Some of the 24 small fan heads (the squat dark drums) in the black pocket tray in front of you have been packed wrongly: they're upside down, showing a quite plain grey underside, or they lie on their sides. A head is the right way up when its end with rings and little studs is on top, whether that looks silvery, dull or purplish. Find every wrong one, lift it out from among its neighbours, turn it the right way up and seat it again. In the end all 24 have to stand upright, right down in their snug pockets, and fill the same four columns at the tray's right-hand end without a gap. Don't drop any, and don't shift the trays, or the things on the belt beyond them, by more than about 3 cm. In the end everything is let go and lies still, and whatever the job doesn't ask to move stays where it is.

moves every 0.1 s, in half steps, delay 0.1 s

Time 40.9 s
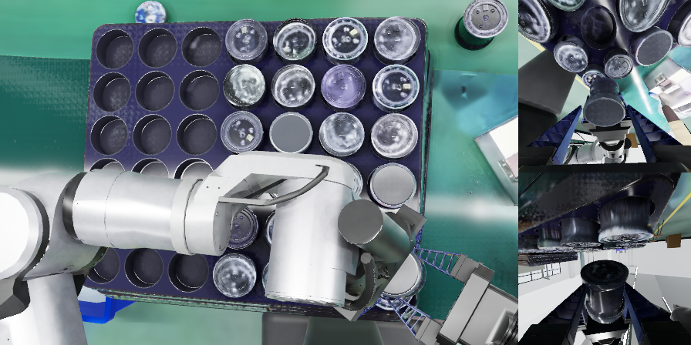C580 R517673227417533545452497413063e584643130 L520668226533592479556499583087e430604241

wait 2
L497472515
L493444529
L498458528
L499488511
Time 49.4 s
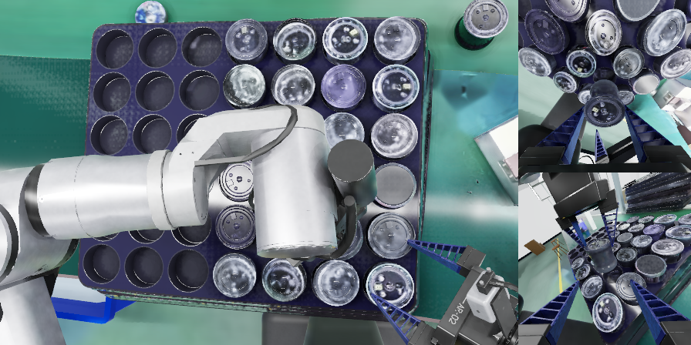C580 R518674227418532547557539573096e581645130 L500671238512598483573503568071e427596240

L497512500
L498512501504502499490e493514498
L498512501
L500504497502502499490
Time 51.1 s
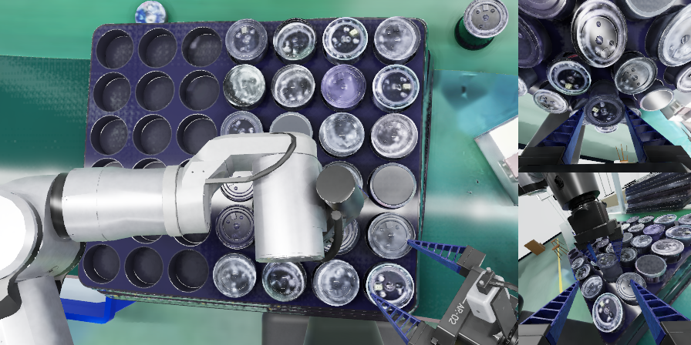C580 R518674227418532547557539573096e581645130 L499687239514598488574497567071e425605240

L500518497504500505500
L503522495506502508500
L506520492509502508500e524512503
L504516492509502508500
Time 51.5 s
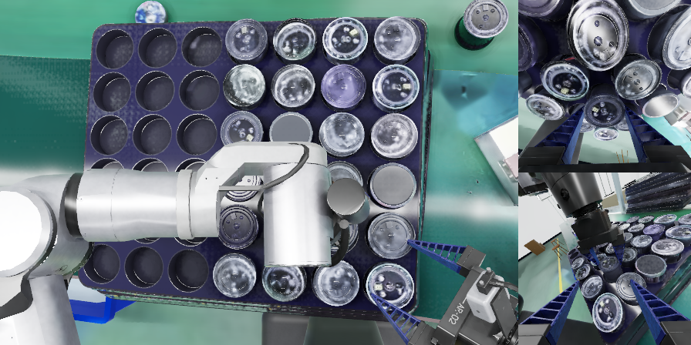C580 R518674227418532547557539573096e581645130 L499691239511599492574497567071e427606240

L504512492505502506500
L500512494504500505500
L502512496504500505500
L502512493504502505500
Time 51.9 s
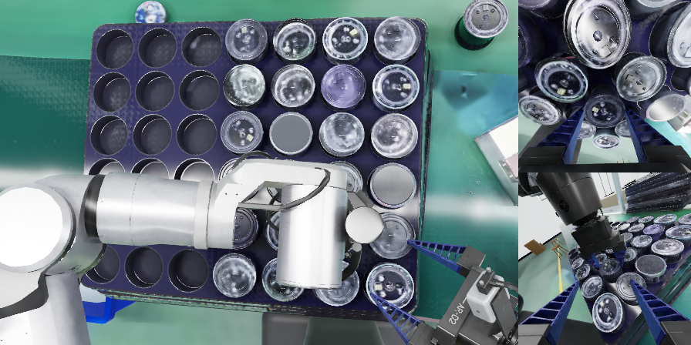C580 R518674227418532547557539573096e581645130 L500693238507600496574497567071e431608241

L502510496504502505500
L500508497
hold
hold
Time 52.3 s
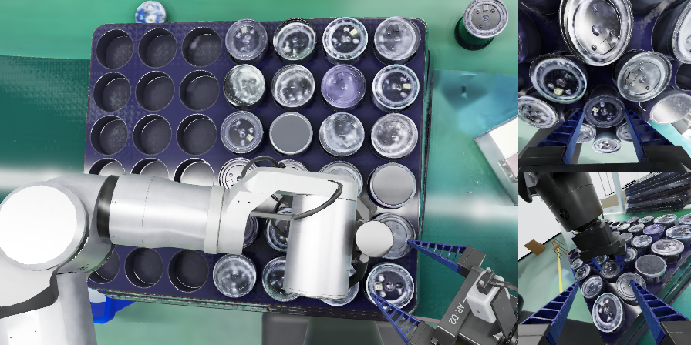C580 R518674227418532547557539573096e581645130 L501695237505600498575497567071e433608241

hold
hold
L500500500501500502521
L500500500501500502521
L499500498500500500513
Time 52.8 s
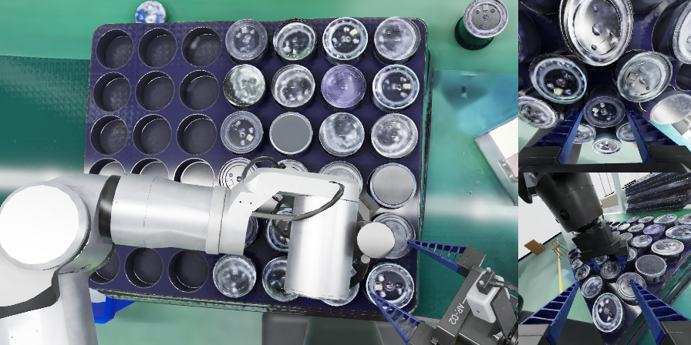C580 R518674227418532547557539573096e581645130 L501695237505600498574497567078e433608241

hold
hold
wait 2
L500492500
L500482500
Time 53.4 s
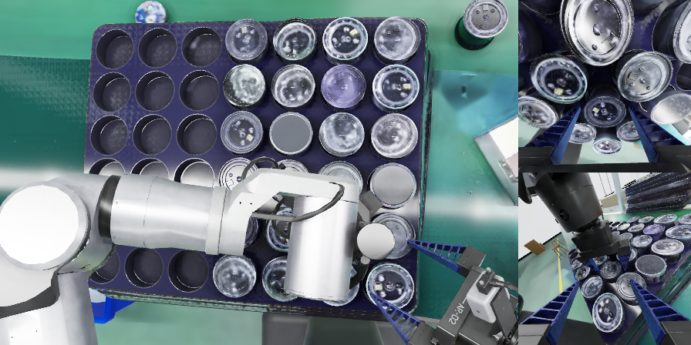C580 R518674227418532547557539573096e581645130 L500695237505600498575498567091e433608241

L500464503
L500452503
L524458522
L545468538
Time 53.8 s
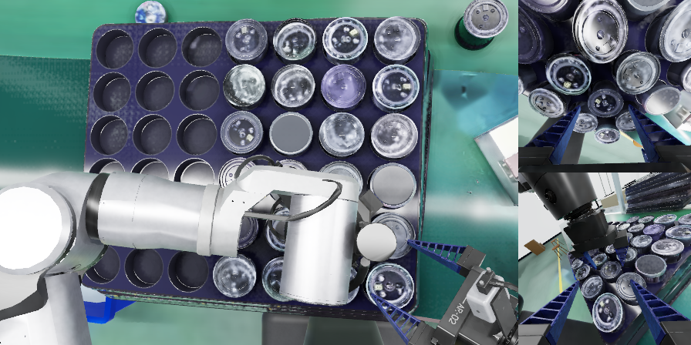C580 R518674227418532547557539573096e581645130 L501688238505600498575498567091e433605241

L540480535
L539486537
L548488541498500501500
L548488541e554508499
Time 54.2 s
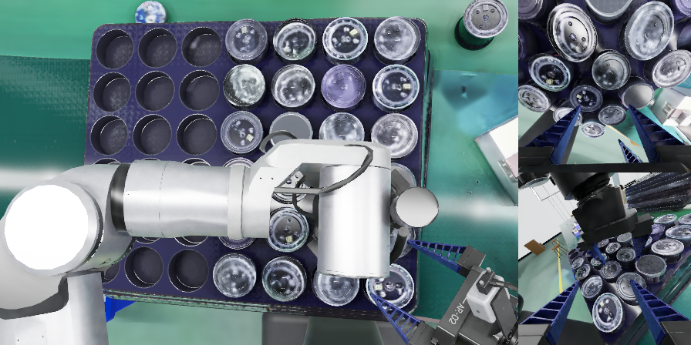C580 R518674227418532547557539573096e581645130 L509684245505600498575498566091e441603242

L537490534e543510498
L529498528
L524504522
L520506517
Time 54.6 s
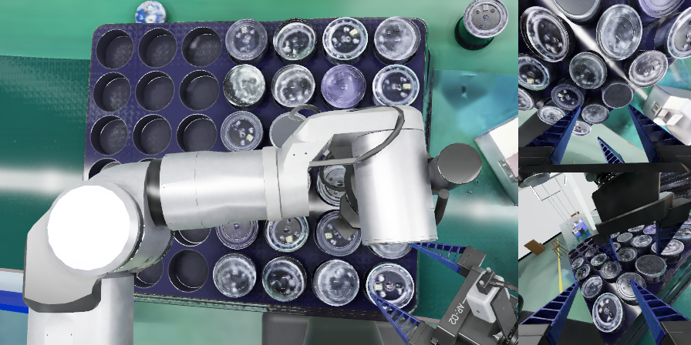C580 R518674227418532547557539573096e581645130 L517684251504600498575498566091e450605242

L516506513
L512504511
L511502509
L511502509
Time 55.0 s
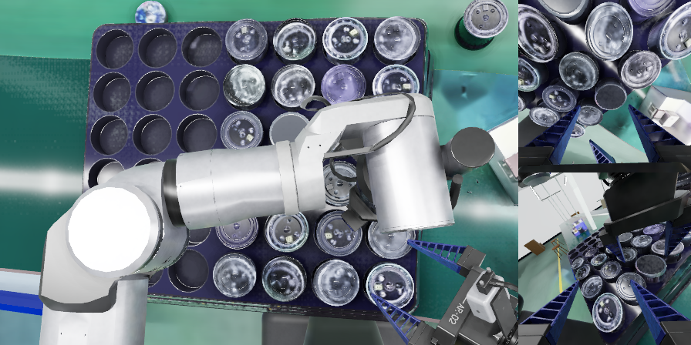C580 R518674227418532547557539573096e581645130 L519685254504600498575499567091e453605242

L511502509
L509502508
L510502505
L507502502
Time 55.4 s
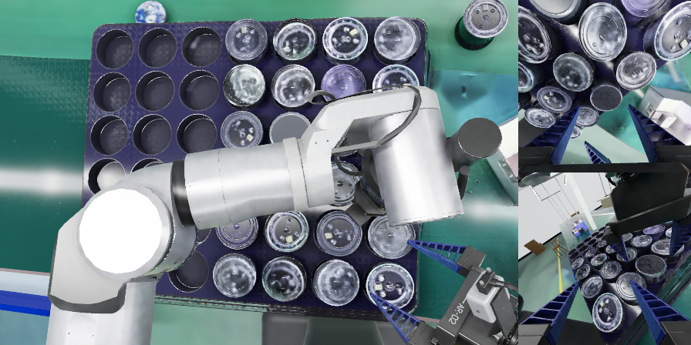C580 R518674227418532547557539573096e581645130 L521685255504600498574498567091e455606241

L504500502
hold
hold
hold
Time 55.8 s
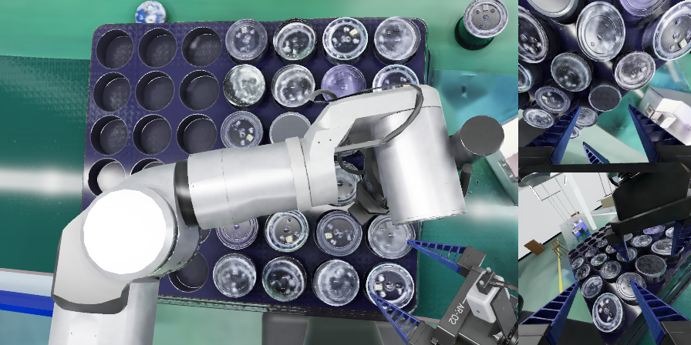C580 R518674227418532547557539573096e581645130 L522686256504600498574498567091e456606241

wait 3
L500514500
L500528500
L499524498
L500518500
L500520500
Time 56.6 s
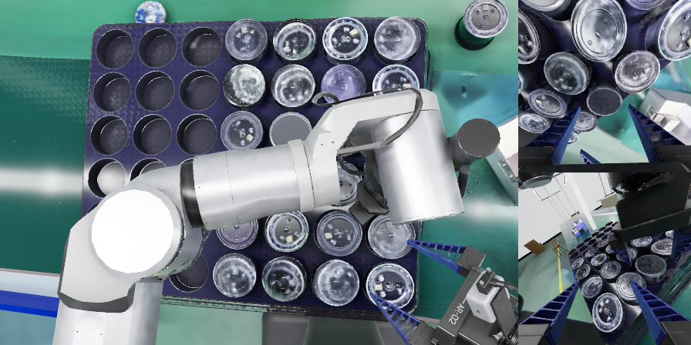C580 R518674227418532547557539573096e581645130 L522689256504600498575498567091e457608241

L499522498
L499518498
L498514501
L498510501
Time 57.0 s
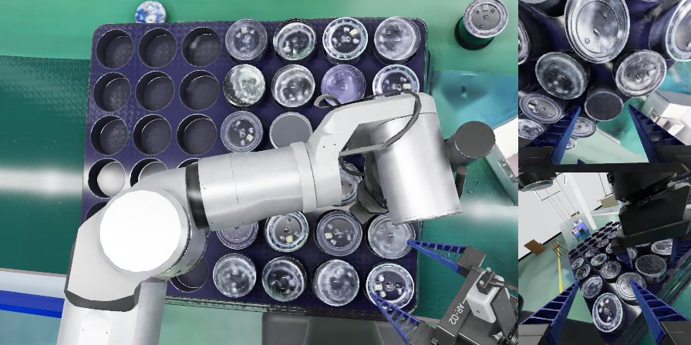C580 R518674227418532547557539573096e581645130 L522693256504600498575498567091e457610241

L499510498
L499512498
L499514498
L498510501
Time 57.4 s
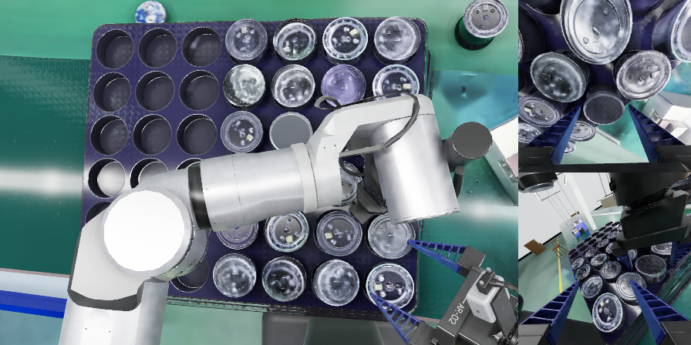C580 R518674227418532547557539573096e581645130 L522695256504600498575498567091e457611240

L498506501
hold
hold
hold
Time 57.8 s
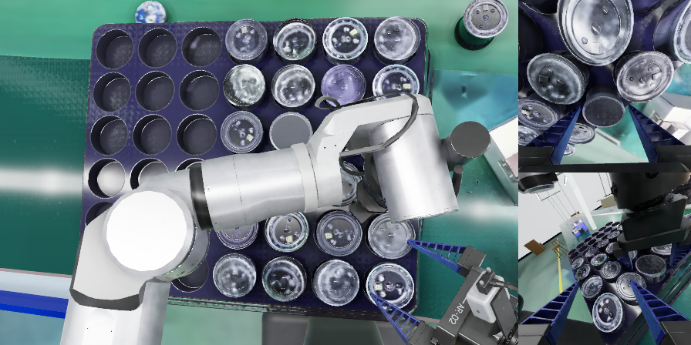C580 R518674227418532547557539573096e581645130 L522696256504600498575498567091e458611240

L499502498498500501463
L499500498498500501463
L499500498498500501477
L500500500500500500486
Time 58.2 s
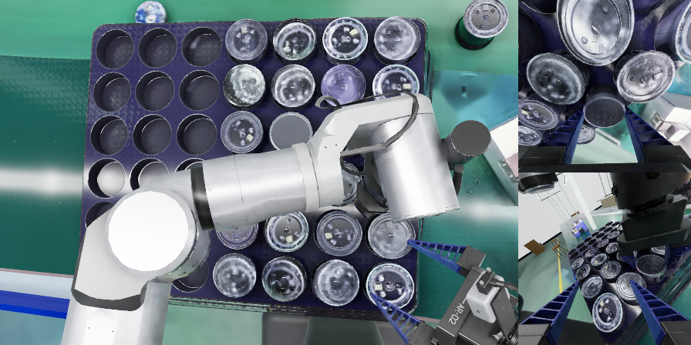C580 R518674227418532547557539573096e581645130 L522696256504600497575499567069e458611240

L500494500500500500486
L499490498500500500486
L498480501
L501474502
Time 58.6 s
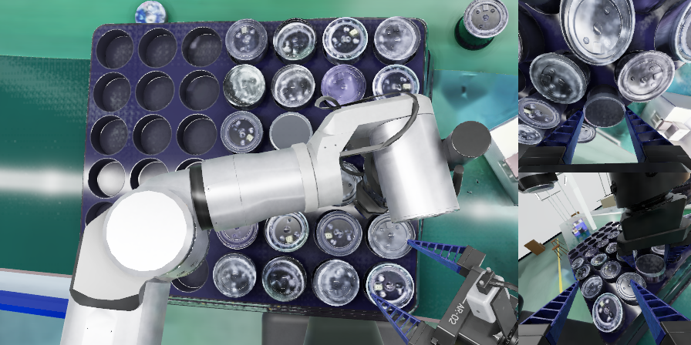C580 R518674227418532547557539573096e581645130 L522695256504600497575499566069e458611240

L501468502
L501464502
L501454502
L503446500
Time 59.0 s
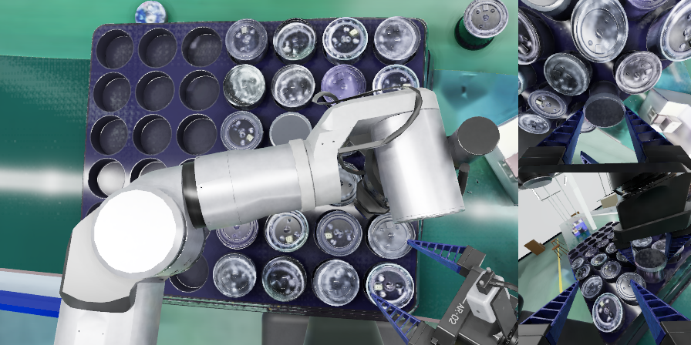C580 R518674227418532547557539573096e581645130 L522688256504600497575499567070e457607241

L503438500
L503434503
L497438497493496501490
L491444489484492500490
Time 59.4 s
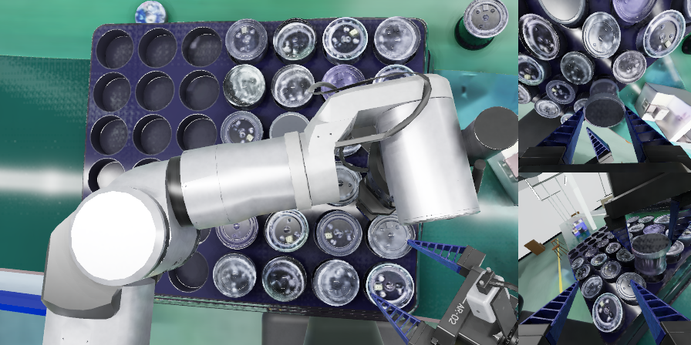C580 R518674227418532547557539573096e581645130 L521676255504600496574500567069e456602242

L479460476479488500490
L473474462473486499490
L470492446469486500490
L471502441469484500490
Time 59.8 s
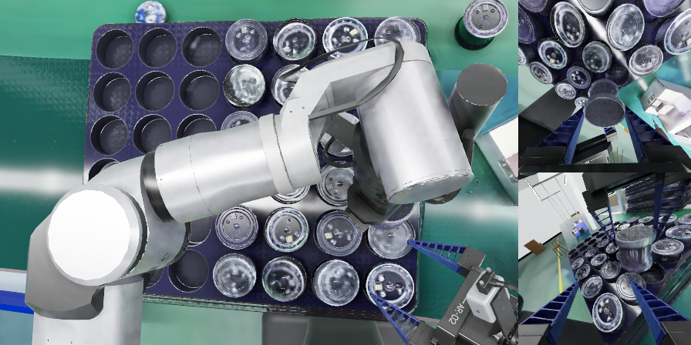C580 R518674227418532547557539573096e581645130 L517669248504598479568512572069e453600242

L480508433470484499490
L491510437473486499490e477514501
L499506459483494499490e490500501
L508502475488494502490
